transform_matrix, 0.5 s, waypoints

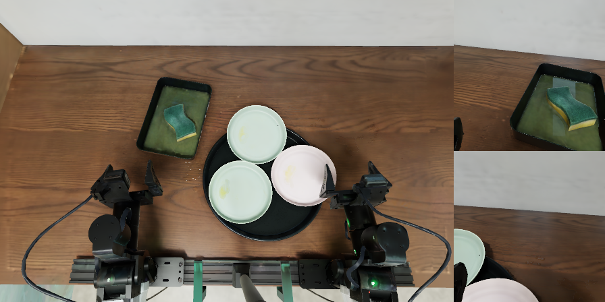R 242 -247 187, 100 4 -8, 4 -99 10, 96. L 242 275 175, 99 10 -14, 11 -99 7, 95. Camera 63 36 789, 34 1 -94, 1 -100 0
right matrix: 0.078 0.044 0.996 0.242 0.102 -0.994 0.035 -0.247 0.992 0.099 -0.082 0.187; gripper: 0.096
left matrix: 0.129 0.108 0.986 0.242 0.079 -0.992 0.099 0.275 0.988 0.065 -0.136 0.175; gripper: 0.095

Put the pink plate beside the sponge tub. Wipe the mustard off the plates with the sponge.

right matrix: 0.369 0.116 0.922 0.255 0.050 -0.993 0.105 -0.258 0.928 0.007 -0.373 0.160; gripper: 0.071
left matrix: 0.399 0.236 0.886 0.287 0.218 -0.963 0.158 0.252 0.890 0.130 -0.436 0.158
